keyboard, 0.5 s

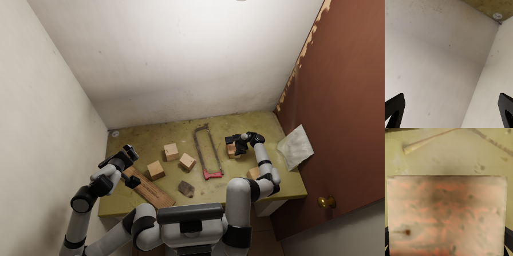R 233 1245 657, -35 94 -5, -11 1 99, 80. L -294 771 390, -8 61 79, -83 40 -40, 89. Camera 1304, -2 84 55, 100 3 0

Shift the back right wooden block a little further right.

R> d5 r28 w10 e9 x18
